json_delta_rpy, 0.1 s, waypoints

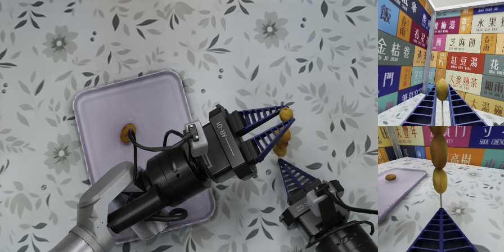R 348 -150 53, 85 49 -20, 50 -87 0, 2. L 382 -127 258, 37 -83 42, -93 -34 15, 20. Camera 134 28 1151, 26 -1 -97, -3 -100 0

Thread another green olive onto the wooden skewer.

{"right": {"position": {"x": 0.8, "y": 0.2, "z": 0.7}, "rotation": {"roll": 0.5, "pitch": -0.2, "yaw": -0.1}, "grip": 0.00}, "left": {"position": {"x": 7.2, "y": -1.7, "z": 17.2}, "rotation": {"roll": 6.7, "pitch": 2.6, "yaw": -0.6}, "grip": 0.25}}
